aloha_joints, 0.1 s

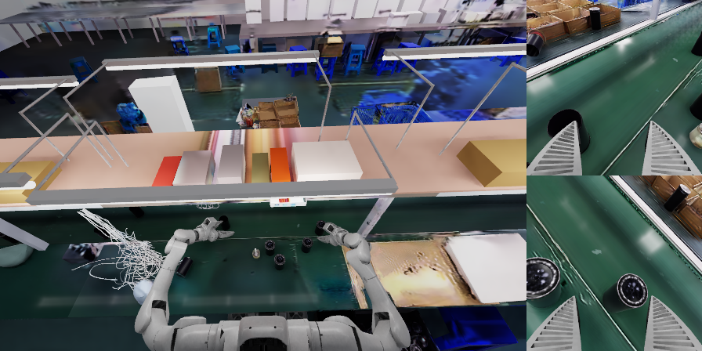R joints -80 -53 11 -121 -4 -49 56, 542 -358 128, 58 22 -78, 70 -62 35, 98. L joints 64 51 1 -110 -24 52 -47, 577 232 140, 52 -53 -68, -71 -71 1, 98. Camera -46 -21 1320, 66 1 -75, -2 -100 -3
[1.116, 0.890, 0.024, -1.915, -0.411, 0.908, -0.821, 0.81, -1.396, -0.931, 0.200, -2.107, -0.075, -0.861, 0.975, 0.82]

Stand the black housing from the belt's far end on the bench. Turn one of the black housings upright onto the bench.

[1.023, 0.918, 0.090, -1.785, -0.381, 0.837, -0.884, 0.82, -1.350, -0.862, 0.232, -2.038, -0.022, -0.911, 0.981, 0.83]
